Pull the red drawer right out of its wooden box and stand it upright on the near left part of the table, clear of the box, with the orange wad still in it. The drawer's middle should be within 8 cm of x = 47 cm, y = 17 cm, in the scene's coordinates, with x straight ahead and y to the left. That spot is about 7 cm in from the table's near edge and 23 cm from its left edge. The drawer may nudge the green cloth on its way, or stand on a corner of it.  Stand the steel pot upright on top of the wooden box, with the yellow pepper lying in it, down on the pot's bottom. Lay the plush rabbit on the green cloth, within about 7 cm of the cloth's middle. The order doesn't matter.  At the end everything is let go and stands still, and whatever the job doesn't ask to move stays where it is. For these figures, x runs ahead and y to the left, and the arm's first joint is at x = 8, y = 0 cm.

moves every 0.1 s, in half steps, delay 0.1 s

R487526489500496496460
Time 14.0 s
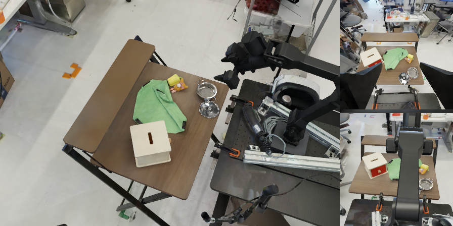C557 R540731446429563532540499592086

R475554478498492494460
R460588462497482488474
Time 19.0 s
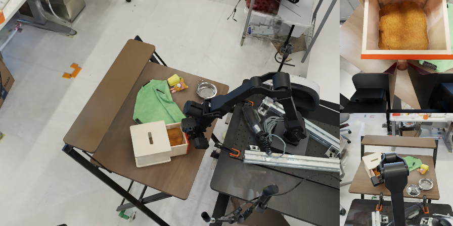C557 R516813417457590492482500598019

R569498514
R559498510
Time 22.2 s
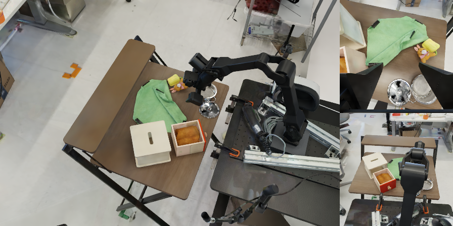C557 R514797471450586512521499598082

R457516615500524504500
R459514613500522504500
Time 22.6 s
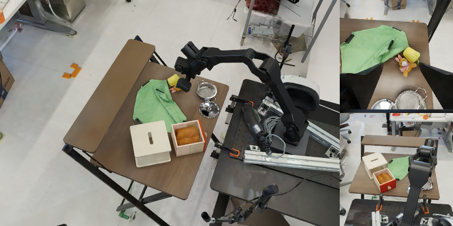C557 R506801491451585519535499594082

R474506572500512502500
R486504537
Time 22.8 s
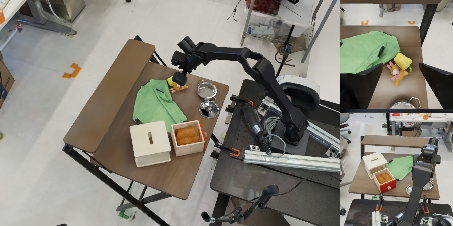C557 R504802500451584522540500592082

R495502512
hold
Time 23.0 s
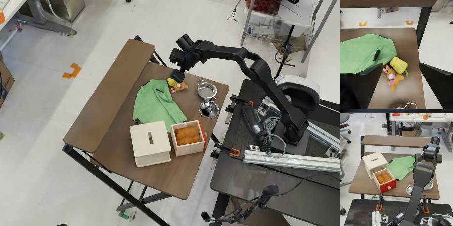C557 R502802503451584523542500591082

hold
hold
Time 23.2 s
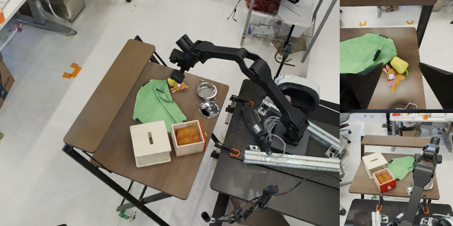C557 R502802503451584523541500591082

hold
R496528500502494506500
R490554503505488512500
R488570505505490512500
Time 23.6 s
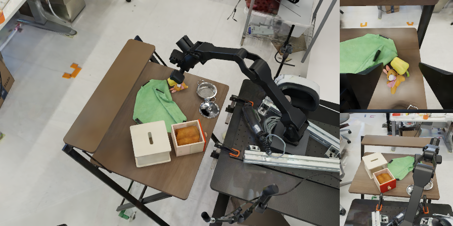C557 R501805503448583522540500592082

R486566505505492510500
R488550505502496504500
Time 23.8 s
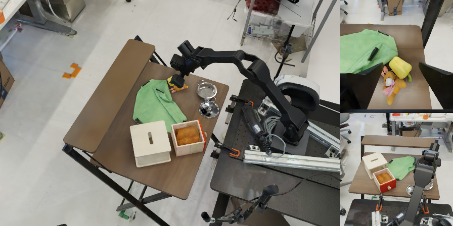C557 R500812504444580522536500593082

R490536503
R494516502
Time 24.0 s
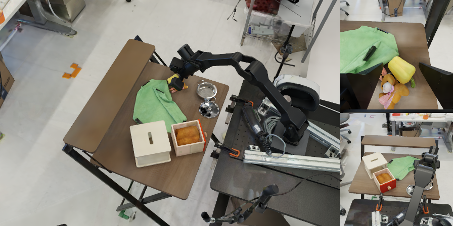C557 R499817504443579522535500594082

R498504500
hold
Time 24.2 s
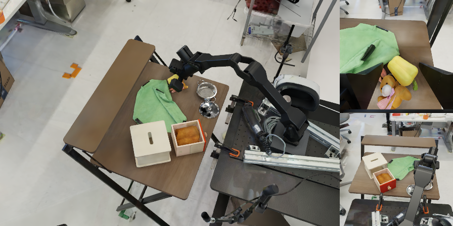C557 R499819504443580521535500594082

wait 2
R500498502500500500495
R500500500500500500495
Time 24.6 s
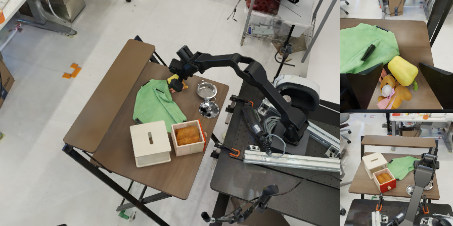C557 R499819504443580521535500594082

R500500502500500502492
R500500502500500500492
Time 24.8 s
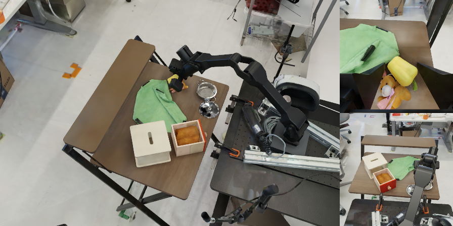C557 R499819504443579522535500594074

R500502500500500500492
R500500500500500500492
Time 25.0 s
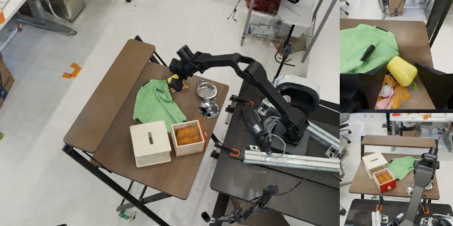C557 R499819504443579522535500594064

R502502498500500500492
R498498500500500500492
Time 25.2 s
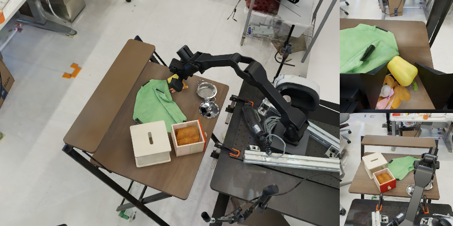C557 R499819504443579522535500594060

R500500500500500500492
R500498502500500500495
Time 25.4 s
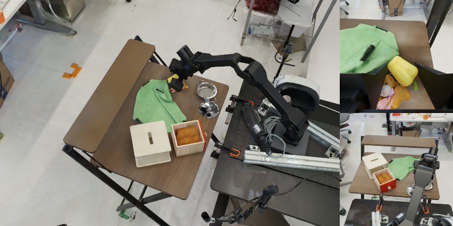C557 R499819504443579522535500594059

R500502498500500500492
R500500500500500500495
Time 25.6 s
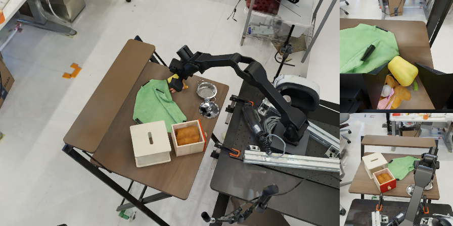C557 R499819504443579522535500594058

R500500500500500500495
R500478500500500500506
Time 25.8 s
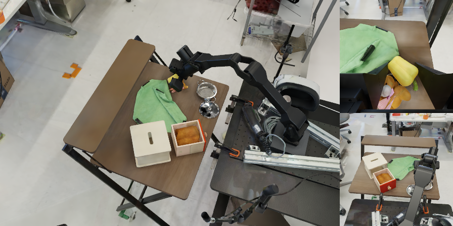C557 R499819504443579522535500594057

R500458500
R512428495500514500500
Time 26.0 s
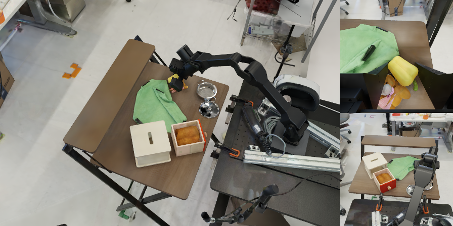C557 R499817504443580521535500594057

R525412490500528502500
R559438476498544500500
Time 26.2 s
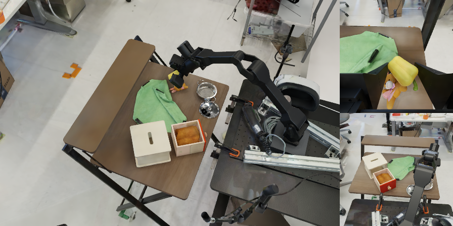C557 R500809503444579525540500592057

R586466467498552500500
R602502460498556500500
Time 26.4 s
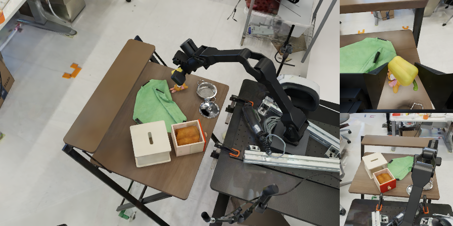C557 R509802500450579535558500582057

R606520461498560500500
R604528462498558500500
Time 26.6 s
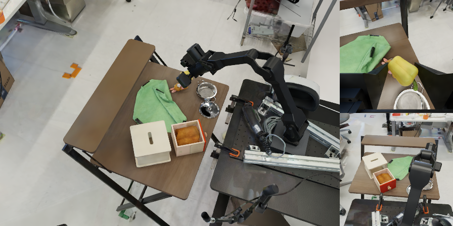C557 R519803496458579544573500568057

R602530460498554500500
R586526467498540500500
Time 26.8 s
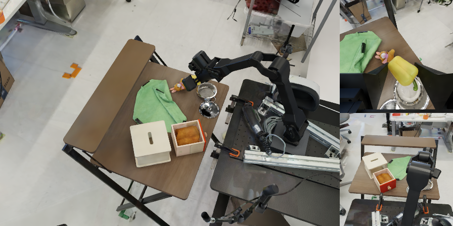C557 R527805493466580550582500557057

R570520472500530500500
R539510486500514500500
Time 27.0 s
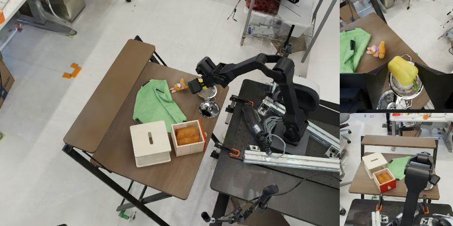C557 R535807490473580553589500545057

R512504495
hold
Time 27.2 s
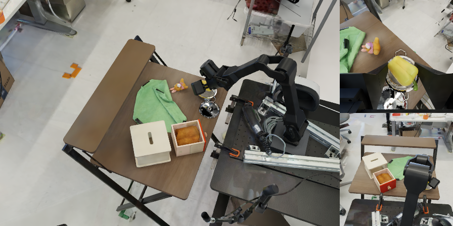C557 R539808489475580555591500541057

hold
hold
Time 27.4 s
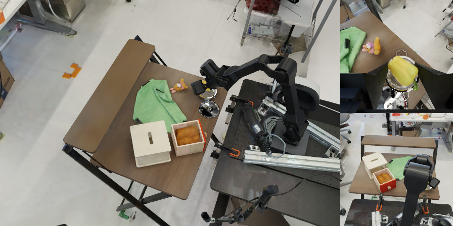C557 R538808489474580554591501542057

hold
R500514500
R502532498
R504538498
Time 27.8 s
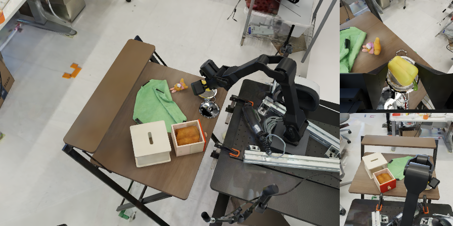C557 R538809489474580555591501542057

R502532498
R502516500
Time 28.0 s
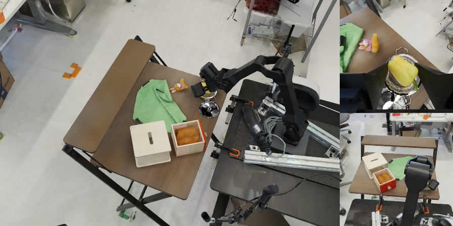C557 R539813488474580555591501542057

R500506500
hold
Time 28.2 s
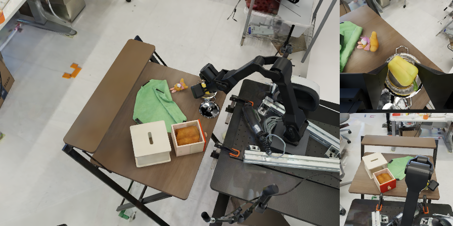C557 R539814489474580555591501542057

hold
R502500498500500500514
R502500498500500500509
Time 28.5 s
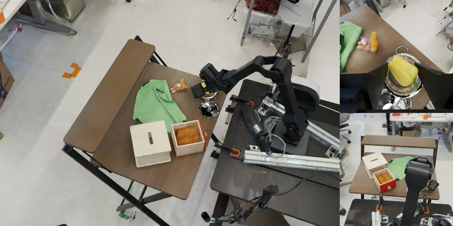C557 R538814489474580555591501542060

hold
R500500500500500500495
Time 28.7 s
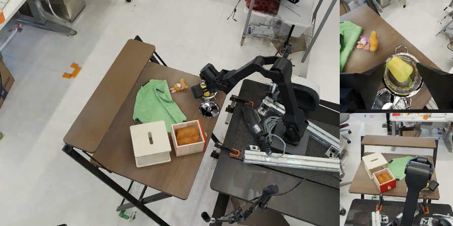C557 R539814488474580555591501542066

hold
hold
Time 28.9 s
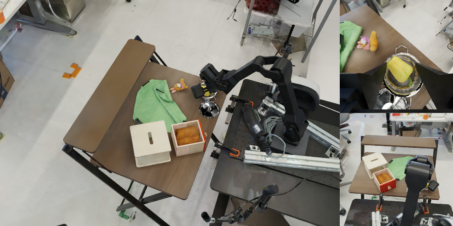C557 R539814488474580555591501542065

hold
R500476500500500500506
R500452500500500500506
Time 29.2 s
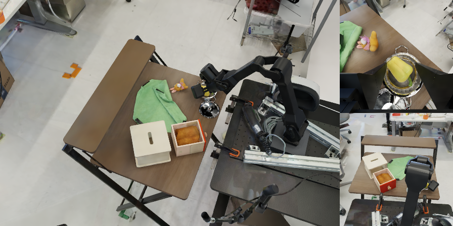C557 R539814488475580555591501542066

R482442503498478496500
R468446506498456492500
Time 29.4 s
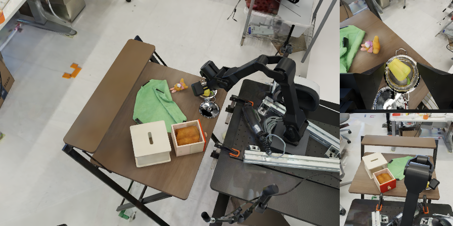C557 R538808489474580554590500543071

R457464511497440490500
R451484511495436490500
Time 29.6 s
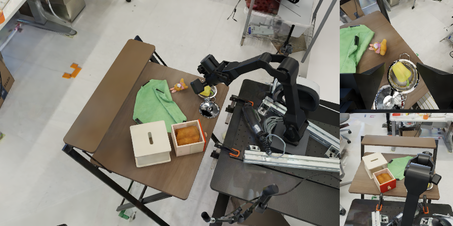C557 R534803489467581548581499558071

R451494511495436490500
R450496509495434488500
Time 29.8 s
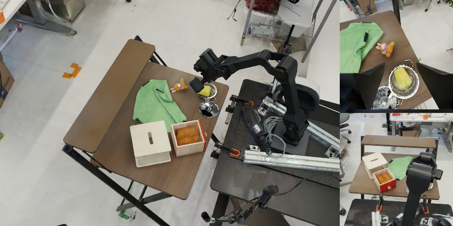C557 R529802491460583539567497575071

R453500511495434488500
R452502509495434488500
